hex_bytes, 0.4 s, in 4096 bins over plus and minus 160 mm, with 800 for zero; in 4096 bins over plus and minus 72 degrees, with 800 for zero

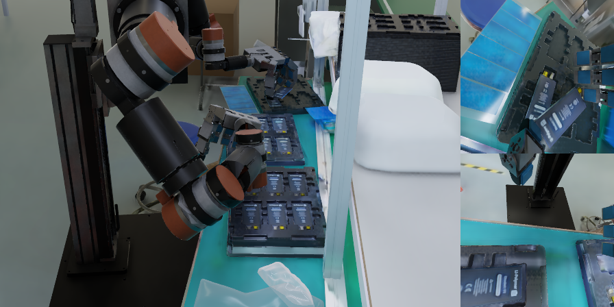R -53 779 1465, -36 91 -19, -46 -35 -81, 137, tips -101 -34 149, -160 -195 131, -132 -216 127, -102 -232 126. L 159 804 1998, -10 98 16, 41 -11 90, 81, tips -102 49 143, -128 160 144, -89 160 142, -58 168 137. Base. Camera 872, 0 47 88, 100 0 0

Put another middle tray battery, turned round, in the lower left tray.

800800800800800800053800800800800800800800800800800800800B48C399D98A9869503746800800800800800800800800800800800800800800800
